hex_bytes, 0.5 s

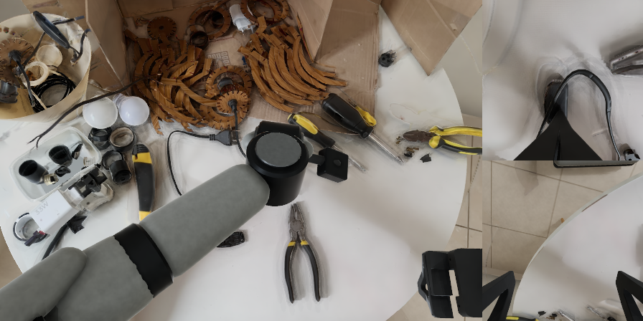R 264 468 28, 0 100 0, -100 0 3, 89. L 45 584 217, 0 100 0, -16 0 -99, 0. Camera 603, -1 92 39, 100 1 0

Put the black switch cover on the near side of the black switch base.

80080080080080080002D7C97FE832800800800FFF
